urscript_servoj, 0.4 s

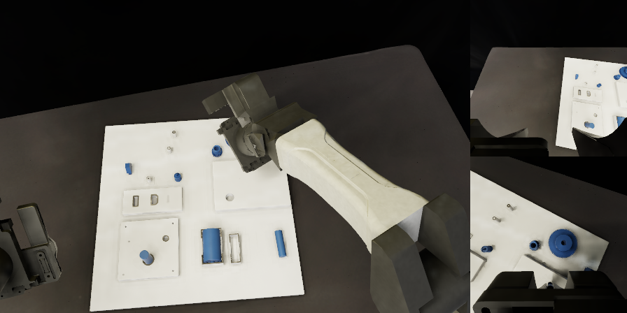R joints 17 123 99 -38 0 -2, 469 -109 52, 46 14 -88, 32 -95 2, 10. L joints 0 73 71 -42 0 1, 336 252 210, 71 1 -70, -1 -100 -2, 74. Camera 146 -1 754, 44 -11 -89, -25 -97 -1
servoj([0.2957, 2.1458, 1.7355, -0.6630, -0.0002, -0.0361]) # right
rq_move(222) # right
servoj([0.0046, 1.2828, 1.2453, -0.7375, -0.0028, 0.0170]) # left
rq_move(0) # left

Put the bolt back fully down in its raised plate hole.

servoj([0.2980, 2.1341, 1.6855, -0.6103, 0.0021, -0.0341]) # right
rq_move(255) # right
